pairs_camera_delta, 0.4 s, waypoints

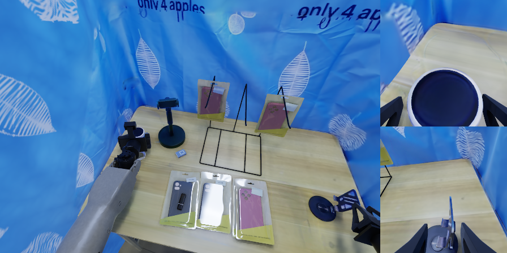R 495 236 537, 20 -49 85, 96 27 -7, 35. L -240 41 854, -8 -42 90, 100 -7 6, 83. Base. Camera 708, 0 -66 -75

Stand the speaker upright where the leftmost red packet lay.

R: position x=-1 y=+1 z=+0 rotation rx=+0.0 ry=+0.0 rz=+0.3 grip=+1 | L: position x=+1 y=+0 z=+2 rotation rx=-0.1 ry=+0.1 rz=+0.0 grip=-62 | base forward=+0 left=+1 turn_left=-0.1
